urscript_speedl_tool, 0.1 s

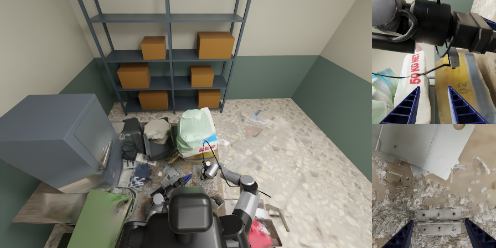R 189 1234 514, -9 97 24, 95 1 32, 66. L 45 1050 452, 82 0 57, 0 100 0, 38. Camera 1253, 1 72 69, 100 -1 0

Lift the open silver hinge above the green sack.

speedl(in_tool([-0.006, 0.000, 0.009, 0.00, 0.00, 0.00]), a=5) # right
rq_move(92) # right
speedl(in_tool([0.000, 0.000, 0.000, 0.00, 0.00, 0.00]), a=5) # left
rq_move(158) # left
